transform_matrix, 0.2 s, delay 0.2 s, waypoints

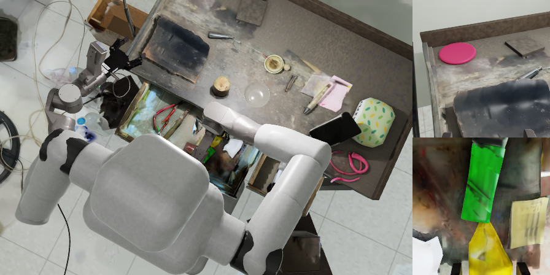R 280 -21 -76, 0 -7 -100, 9 99 -7, 54. L 363 338 163, 92 -25 -29, -27 -96 -2, 70. Camera 67 -79 1259, 14 7 -99, 47 -88 0
right matrix: -0.996 0.087 -0.004 0.280 0.087 0.993 -0.074 -0.021 -0.002 -0.074 -0.997 -0.076; gripper: 0.054
left matrix: 0.270 -0.269 0.924 0.363 -0.094 -0.963 -0.253 0.338 0.958 -0.018 -0.286 0.163; gripper: 0.070

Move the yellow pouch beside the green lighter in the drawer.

right matrix: -0.996 0.084 -0.005 0.280 0.085 0.994 -0.071 -0.021 -0.001 -0.071 -0.997 -0.076; gripper: 0.013
